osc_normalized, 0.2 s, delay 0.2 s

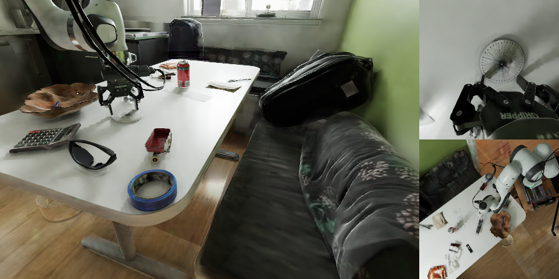R 597 186 4, -1 0 -100, -96 27 1, 88. Camera 263 -508 317, 66 55 -51, 65 -76 3

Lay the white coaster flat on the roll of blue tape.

[0.002, -0.003, 0.002, 0.000, 0.000, 0.000, -0.98]
